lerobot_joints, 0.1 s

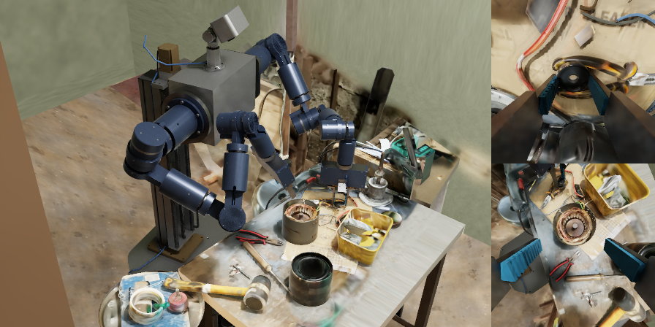R joints 156 -98 41 116 59 -122 -140, 396 -121 219, 24 35 -91, 83 -56 0, 81. L joints -128 -106 145 -74 -25 107 12, 506 137 21, -1 -1 -100, -95 -31 1, 39. Torso joints 516. Base. Head 5 58. Camera 948 -1455 1295, -38 73 -56, 89 46 0
{"right_j1.pos": 156.4, "right_j2.pos": -97.7, "right_j3.pos": 41.2, "right_j4.pos": 115.7, "right_j5.pos": 59.2, "right_j6.pos": -121.6, "right_j7.pos": -140.1, "right_grip.pos": 88, "left_j1.pos": -128.4, "left_j2.pos": -105.6, "left_j3.pos": 144.7, "left_j4.pos": -73.5, "left_j5.pos": -24.6, "left_j6.pos": 106.9, "left_j7.pos": 11.5, "left_grip.pos": 42, "t1.pos": 516.2, "forward.pos": 0.0, "left.pos": 0.0, "turn_left.pos": 0.0, "pan.pos": 4.9, "tilt.pos": 58.0}

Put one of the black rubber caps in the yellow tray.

{"right_j1.pos": 156.4, "right_j2.pos": -97.7, "right_j3.pos": 41.2, "right_j4.pos": 115.7, "right_j5.pos": 59.2, "right_j6.pos": -121.6, "right_j7.pos": -140.1, "right_grip.pos": 87, "left_j1.pos": -124.5, "left_j2.pos": -101.0, "left_j3.pos": 142.7, "left_j4.pos": -84.0, "left_j5.pos": -24.6, "left_j6.pos": 105.4, "left_j7.pos": 11.7, "left_grip.pos": 0, "t1.pos": 516.2, "forward.pos": 0.0, "left.pos": 0.0, "turn_left.pos": -0.1, "pan.pos": 4.8, "tilt.pos": 57.8}
